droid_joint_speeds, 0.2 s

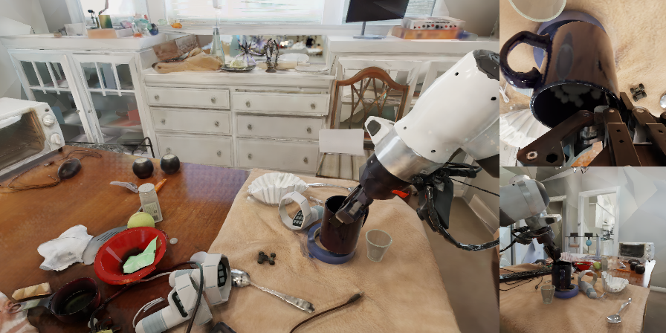R joints 14 -3 -14 -156 -71 177 76, 457 80 132, 43 -3 -90, 9 100 1, 9. Camera 384 532 507, 45 -73 -51, -85 -52 -1

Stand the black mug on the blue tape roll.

[-0.06, 0.00, 0.05, 0.01, -0.14, 0.02, 0.12, 1.00]
